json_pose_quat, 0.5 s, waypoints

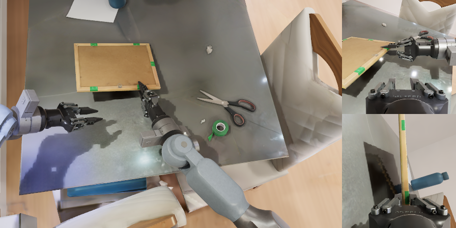R 592 234 75, 75 60 -26, 41 -12 90, 16. L 433 321 148, 45 -63 -63, -72 -68 17, 31. Camera 105 21 1110, 36 8 -93, 21 -98 0
{"right": {"position": [0.592, 0.234, 0.075], "rotation": [0.161, 0.465, 0.644, 0.586], "gripper": 0.016}, "left": {"position": [0.433, 0.321, 0.148], "rotation": [0.238, 0.842, -0.325, 0.358], "gripper": 0.031}}

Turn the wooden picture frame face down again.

{"right": {"position": [0.605, 0.226, 0.111], "rotation": [0.058, 0.563, 0.518, 0.642], "gripper": 0.000}, "left": {"rotation": [0.238, 0.842, -0.326, 0.358], "gripper": 0.032}}
